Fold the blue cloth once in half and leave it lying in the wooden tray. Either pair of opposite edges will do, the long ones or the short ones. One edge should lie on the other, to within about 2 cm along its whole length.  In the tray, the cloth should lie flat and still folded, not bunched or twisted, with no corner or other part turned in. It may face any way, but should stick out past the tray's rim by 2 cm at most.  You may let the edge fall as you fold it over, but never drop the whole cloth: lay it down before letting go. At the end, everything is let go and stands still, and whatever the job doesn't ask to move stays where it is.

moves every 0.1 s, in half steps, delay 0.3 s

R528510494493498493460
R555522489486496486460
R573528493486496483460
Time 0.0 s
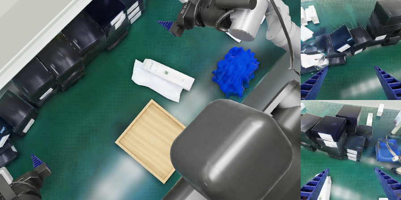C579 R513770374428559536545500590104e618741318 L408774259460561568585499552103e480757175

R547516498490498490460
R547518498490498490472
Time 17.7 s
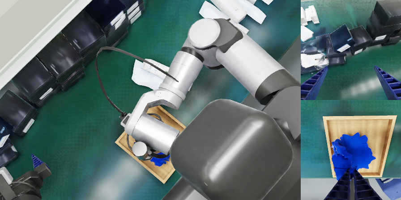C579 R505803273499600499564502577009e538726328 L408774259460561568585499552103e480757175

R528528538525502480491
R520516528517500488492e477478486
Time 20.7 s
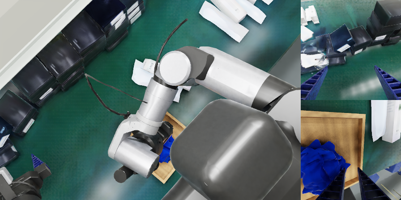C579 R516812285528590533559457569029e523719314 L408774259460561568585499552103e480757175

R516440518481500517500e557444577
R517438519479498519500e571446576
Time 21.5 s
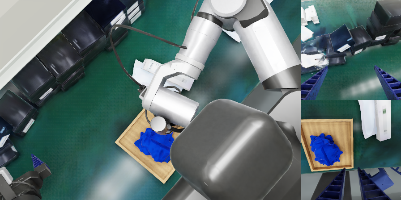C579 R521788292503600504565495576029e549701343 L408774259460561568585499552103e480757175

R504500501
R503500503
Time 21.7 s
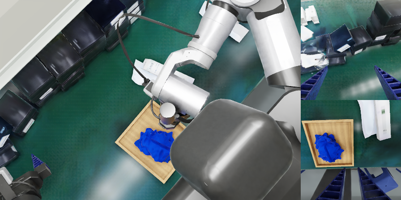C579 R522786293500600500565500576029e555698346 L408774259460561568585499552103e480757175

R503500503
hold
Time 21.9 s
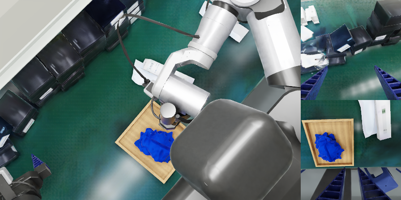C579 R522786293500600500565500576029e555698346 L408774259460561568585499552103e480757175

hold
hold
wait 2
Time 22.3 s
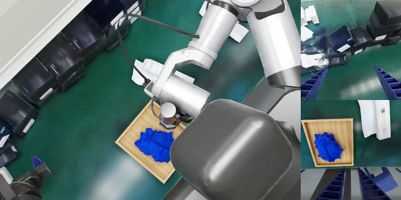C579 R522786293500600500565500576029e555698346 L408774259460561568585499552103e480757175

hold
hold
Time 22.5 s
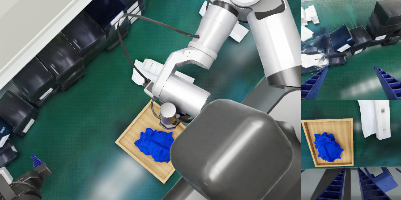C579 R523786293500600500565500576029e555698346 L408774259460561568585499552103e480757175

hold
hold
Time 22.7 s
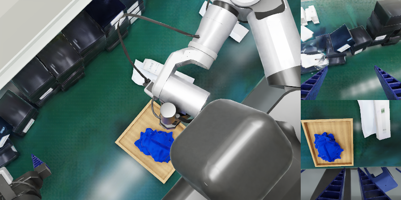C579 R523786293500600500565500576029e555698346 L408774259460561568585499552103e480757175

hold
hold
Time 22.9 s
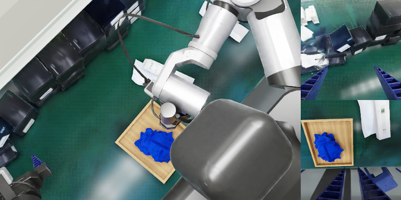C579 R523786293500600500565500576029e555698346 L408774259460561568585499552103e480757175

hold
hold
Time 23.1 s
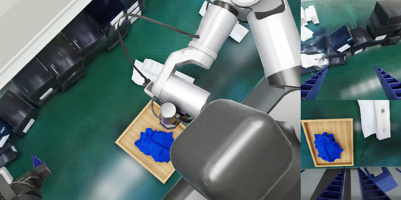C579 R523786293500600500565500576029e555698346 L408774259460561568585499552103e480757175

hold
hold
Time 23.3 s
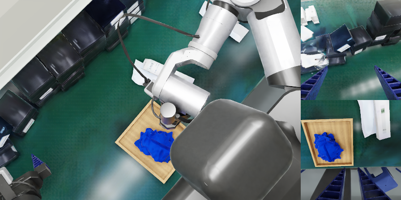C579 R523786293500600500565500576029e555698346 L408774259460561568585499552103e480757175

done
